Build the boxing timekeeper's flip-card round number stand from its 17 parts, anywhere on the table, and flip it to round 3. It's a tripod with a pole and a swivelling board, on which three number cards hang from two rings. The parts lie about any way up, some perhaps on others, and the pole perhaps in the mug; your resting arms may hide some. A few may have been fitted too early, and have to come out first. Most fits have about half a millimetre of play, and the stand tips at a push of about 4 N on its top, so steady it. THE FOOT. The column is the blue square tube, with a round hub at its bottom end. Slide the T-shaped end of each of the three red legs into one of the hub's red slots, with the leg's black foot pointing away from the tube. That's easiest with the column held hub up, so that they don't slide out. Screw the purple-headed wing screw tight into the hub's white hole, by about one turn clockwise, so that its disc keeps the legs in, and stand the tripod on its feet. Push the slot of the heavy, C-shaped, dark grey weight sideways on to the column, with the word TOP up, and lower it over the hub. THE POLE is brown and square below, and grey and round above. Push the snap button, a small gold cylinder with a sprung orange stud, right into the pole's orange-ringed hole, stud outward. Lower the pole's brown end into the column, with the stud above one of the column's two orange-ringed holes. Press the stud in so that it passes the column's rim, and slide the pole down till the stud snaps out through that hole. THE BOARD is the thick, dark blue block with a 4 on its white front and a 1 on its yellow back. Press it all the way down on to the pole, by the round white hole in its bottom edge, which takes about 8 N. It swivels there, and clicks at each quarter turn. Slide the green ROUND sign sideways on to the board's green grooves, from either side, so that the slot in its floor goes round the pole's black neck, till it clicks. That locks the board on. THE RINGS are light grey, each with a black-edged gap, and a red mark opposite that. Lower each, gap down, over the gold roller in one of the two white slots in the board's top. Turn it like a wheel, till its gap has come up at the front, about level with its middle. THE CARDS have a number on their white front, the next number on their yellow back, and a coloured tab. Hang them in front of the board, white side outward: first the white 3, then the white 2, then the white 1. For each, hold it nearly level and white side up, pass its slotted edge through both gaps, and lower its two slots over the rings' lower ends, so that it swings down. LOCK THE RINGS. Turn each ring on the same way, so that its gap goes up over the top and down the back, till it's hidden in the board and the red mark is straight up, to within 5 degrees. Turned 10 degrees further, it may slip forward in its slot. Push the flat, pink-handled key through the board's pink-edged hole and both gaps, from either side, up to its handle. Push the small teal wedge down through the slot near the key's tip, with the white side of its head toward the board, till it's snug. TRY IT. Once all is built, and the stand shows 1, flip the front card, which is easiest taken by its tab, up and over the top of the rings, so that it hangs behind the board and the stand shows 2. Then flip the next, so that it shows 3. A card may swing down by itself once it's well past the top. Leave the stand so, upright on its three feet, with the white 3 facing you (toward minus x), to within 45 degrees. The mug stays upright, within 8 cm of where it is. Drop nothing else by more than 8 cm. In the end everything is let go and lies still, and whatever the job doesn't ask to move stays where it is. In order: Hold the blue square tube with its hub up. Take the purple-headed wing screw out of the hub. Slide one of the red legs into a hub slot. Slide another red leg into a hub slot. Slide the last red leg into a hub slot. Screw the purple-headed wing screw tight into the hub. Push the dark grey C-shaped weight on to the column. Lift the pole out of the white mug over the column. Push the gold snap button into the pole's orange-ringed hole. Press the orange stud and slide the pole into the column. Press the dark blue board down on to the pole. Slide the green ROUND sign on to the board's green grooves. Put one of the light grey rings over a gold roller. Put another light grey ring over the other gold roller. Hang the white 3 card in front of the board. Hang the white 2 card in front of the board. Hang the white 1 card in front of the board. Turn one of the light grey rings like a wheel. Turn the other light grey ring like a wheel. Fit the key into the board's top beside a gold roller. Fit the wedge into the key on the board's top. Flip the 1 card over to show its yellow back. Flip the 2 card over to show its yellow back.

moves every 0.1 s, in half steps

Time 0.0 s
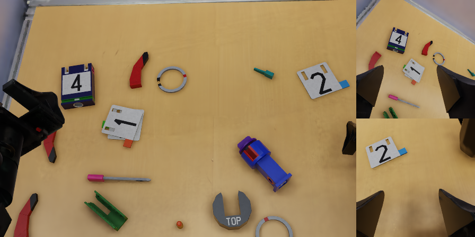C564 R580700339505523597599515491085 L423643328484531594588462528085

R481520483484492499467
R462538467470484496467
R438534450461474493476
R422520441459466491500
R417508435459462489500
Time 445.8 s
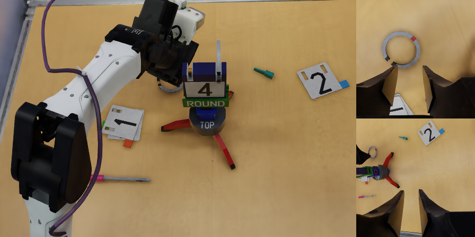C564 R567637322487563576588543480024 L477700374526586544585502447040

R507498489497502492500 L513520485494508500500
R505496490499500492500 L513520485494508500500
R503496492500500494500 L509516487496506500500
R502494494 L503508492
R502492496
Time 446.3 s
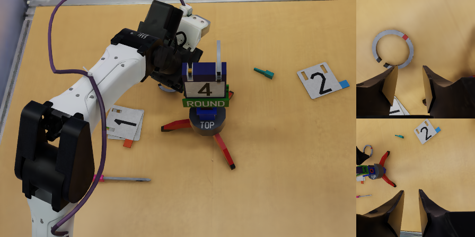C564 R568638322489565575589540479024 L479703372527588540583500444040

R502492496 L498494504
R500494498 L498492504
R500494498 L498492504
R500496498 L498492504
R500496498 L498494502
L498494502
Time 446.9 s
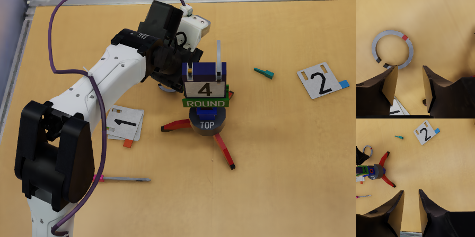C564 R568637321489564576590539479024 L479703372527588540583500443040

L498494502
L498494502
L498494500
L500494500
L507506510502496498489
L511516517504496496489
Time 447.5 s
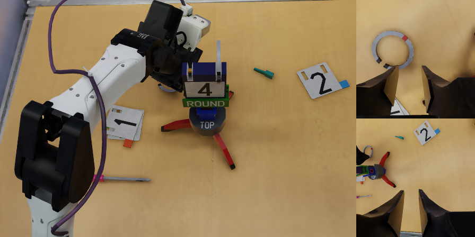C564 R568637321489564576590539479024 L479703372527587541582501443034

L513520521504494494492
L511530519502494496500
L509540513
L507544508
L504538504
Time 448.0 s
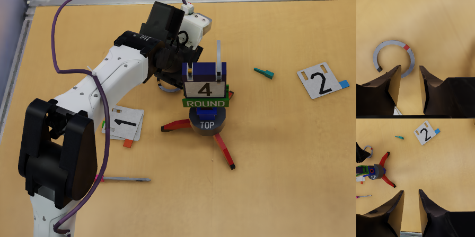C564 R568637321489564576590539479024 L481705375528586543583501444030

L502536502
L502536500494498500500
L502542498492498503500
L502544498492498503500
L502536498494498502500
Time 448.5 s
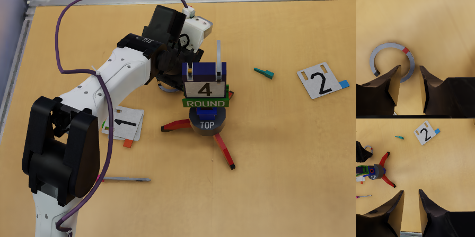C564 R568637321489564576590539479024 L481709375528586542583500444030

L502524500
L502516502
L502516500
L502516500
L502516500
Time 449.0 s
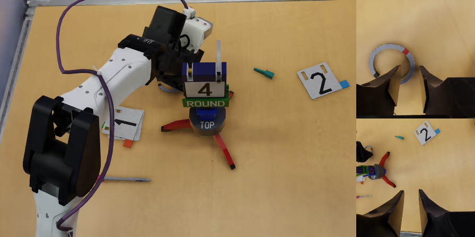C564 R568637321489564576590539479024 L481709376528586542583500444030

L502516498
L502514498
L502506500
hold
hold
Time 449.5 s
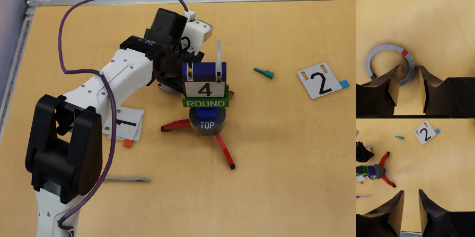C564 R568637321489564576590539479024 L481711375527587541583500445030

L502498502500498500469
L502498502500500500469
L500498502500500500481
L498498502500500500493
L498498500500500500493
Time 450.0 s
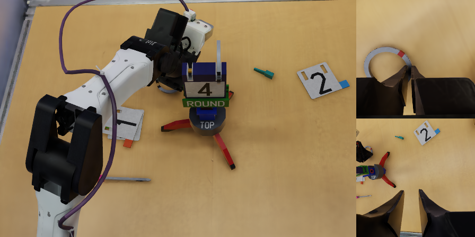C564 R568637321489564576590539479024 L481711375527587541584500445007

L498498502500500500493
hold
hold
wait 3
L493482490496502502493
L491466481492502505493
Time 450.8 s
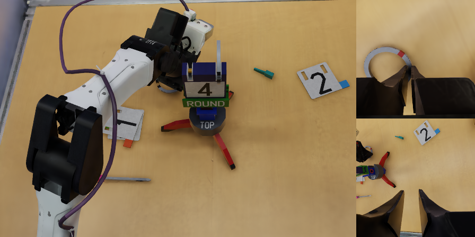C564 R568637321489564576590539479024 L481711375527587540584499445007

L479440481492508505493
L469416486496514502493
L445412492500524502493
L425412493502530500493
L410410496506532498493
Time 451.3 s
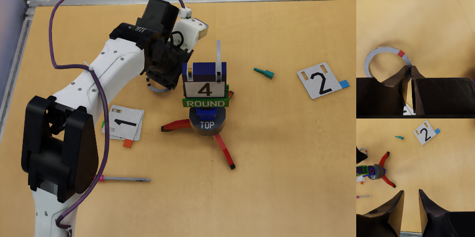C564 R568637321489564576590539479024 L474706372527591532579498438007

L404412501510532495493
L410416502514534493493
L416428498514536493493
L413448492514534493493
L413464488512534493493
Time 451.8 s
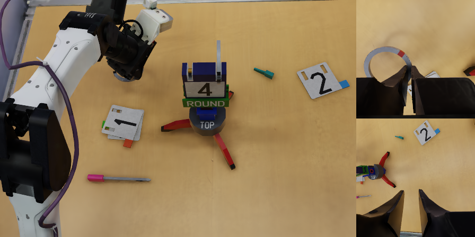C564 R568637321489564576590539479024 L455698375532589531570500428007

L411474484512532493493
L439472488510526493493
L443482490511522491493
L445488492513522491493
L439498490513520491493
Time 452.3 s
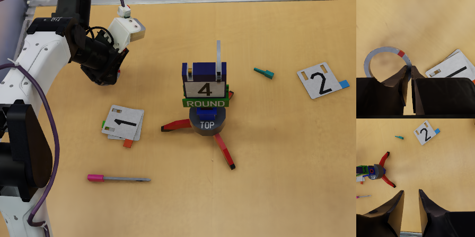C564 R568637321489564576590539479024 L441702374536589528562499422007

L444506496513512491493
L460506503516508493493
L482506503514506493493
L500496504514508493493
L504494504512506493493
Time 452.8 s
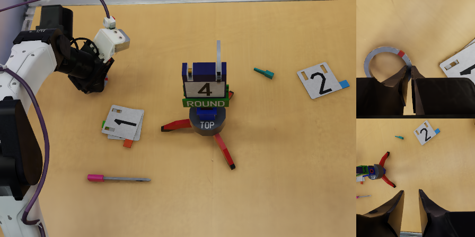C564 R568637321489564576590539479024 L433708374537588529561500421007

L504498500510504493493
L504502496506504494493
L504504494506504494493
L502500494506504494493
L503504492504504494493
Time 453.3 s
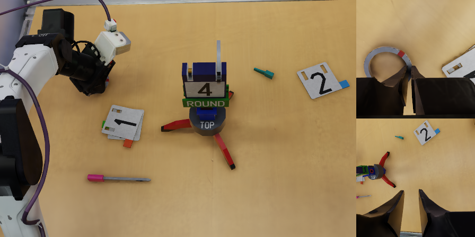C564 R568637321489564576590539479024 L433710374537588530561501421007

L503504488502504494493
L503504488502504494493
L503504488500504494493
L503502490502504494493
L503498492502504494493
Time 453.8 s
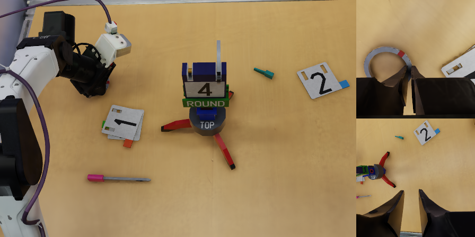C564 R568637321489564576590539479024 L433711373537588530561501421007

L503498492502504494493
L503498490502504494493
L503498490502504494493
L501496492502502494493
L500494494
L500494494
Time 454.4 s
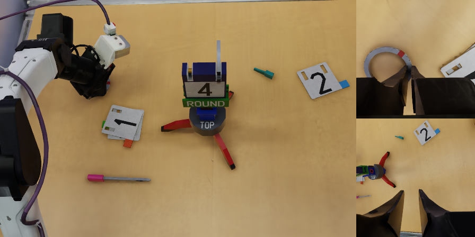C564 R568637321489564576590539479024 L433711373540587530560500420007

L502494494
L502494494
L500494494
L500496496
L500496498
L500496498
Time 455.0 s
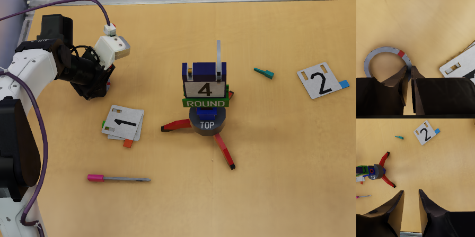C564 R568637321489564576590539479024 L433711372540586530560500420007

L500496498
L500496498
L500496500
L500496502
L500496504
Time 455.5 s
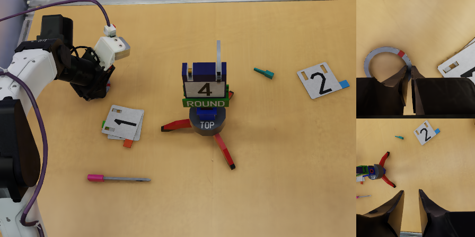C564 R568637321489564576590539479024 L433711372540587529560499420007

L500496504
L500496504
L500496504502500500518
L498496504502500500518
L500496504502500500516
L498498504
hold
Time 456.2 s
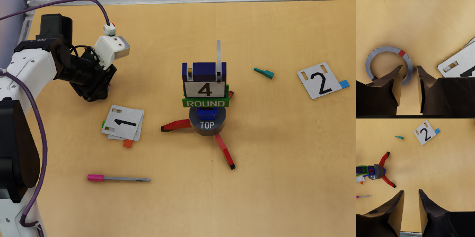C564 R568637321489564576590539479024 L433711372540587530560499420024

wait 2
L491486489496502502500
L482470473494504502500
L469450462493512511516
L457432459495522516516
L460428467496550536512
L462434475496574552500
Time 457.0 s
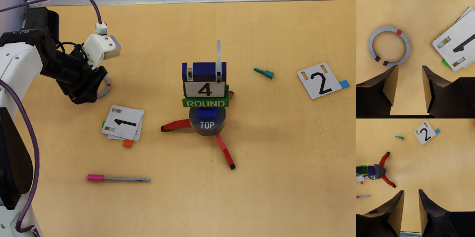C564 R568637321489564576590539479024 L428701367537590525552502415039

L469452480492592563500
L477474480487600567500
L489506481478604566500
L491530483472602564500
L489548491472590556500
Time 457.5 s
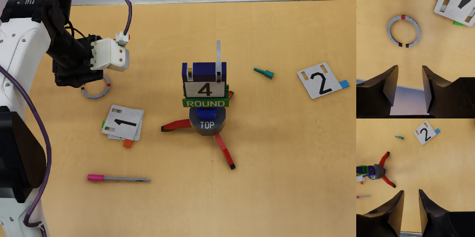C564 R568637321489564576590539479024 L425691370515598513499514401039

L490550499475580548500
L494558496478554534500
L499568492482534523500
L501560488485518515500
L501552488487512513500
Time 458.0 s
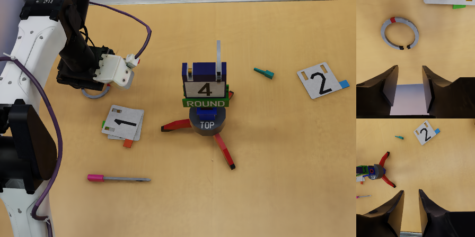C564 R568637321489564576590539479024 L425695370505600506474507404039

L501544490487510511500
L501538492489508511500
L501538490489508511500
L501536490489508511500
L503536490489508509500
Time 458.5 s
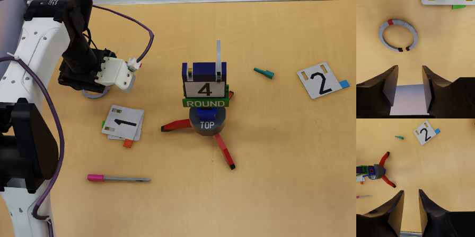C564 R568637321489564576590539479024 L425698370502600504472505404039

L501528490490506505500
L497516492492502503500
L496502494
L496494496
L498492498
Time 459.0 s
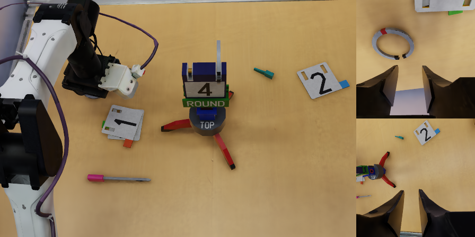C564 R568637321489564576590539479024 L425701369500600500469500405039

L498494500
L500494502
L500494504
L500494506
L500494506
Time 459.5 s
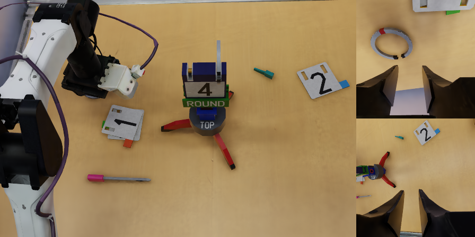C564 R568637321489564576590539479024 L425701369500600500469500405039

L502496504
hold
hold
hold
L498520506504498500490
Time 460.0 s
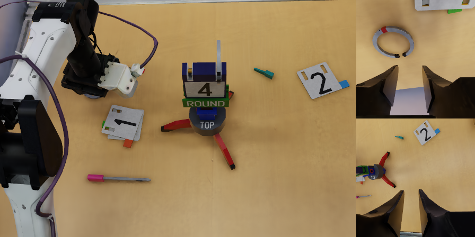C564 R568637321489564576590539479024 L425700369500600500469500405038

L497536510506498500490
L495542512506498500492
L496544506
L496538506
L496538502
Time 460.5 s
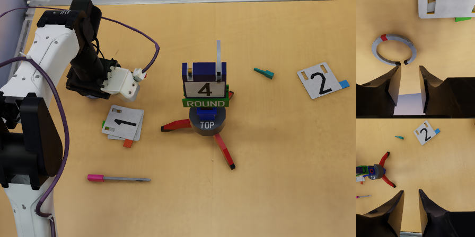C564 R568637321489564576590539479024 L425706370500600502469502405030

L496530500
L496526500500498500500
L496526496
L495528492
L495532488496498500500
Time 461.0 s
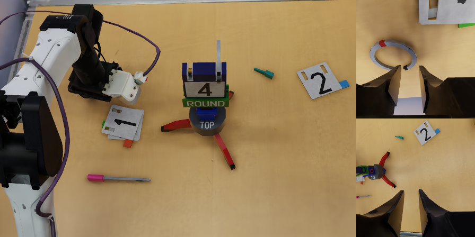C564 R568637321489564576590539479024 L425709370500600502469502405030

L495530488
L496522494
L496518494
L496516494
L495516492
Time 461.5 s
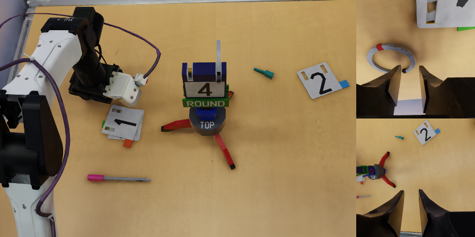C564 R568637321489564576590539479024 L425710370500600502469502405030

L495516492
L496514494
L496508498
L496502502
hold
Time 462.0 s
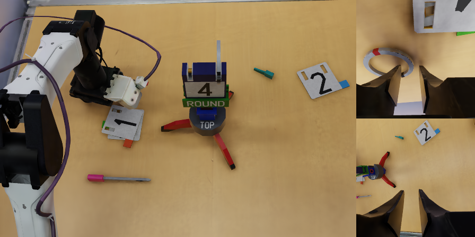C564 R568637321489564576590539479024 L425712369500600501469501405030

hold
hold
hold
hold
L502502498498500500469
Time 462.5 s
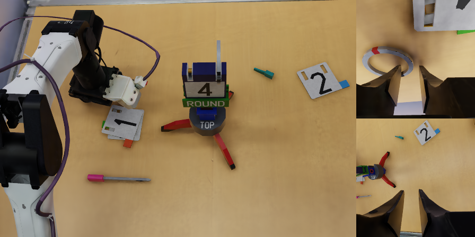C564 R568637321489564576590539479024 L425712369500600501470501405024

L502500498498500500470
L502500498498500500481
L502500498498500500493
L502500498498500500493
L502500498498500500493
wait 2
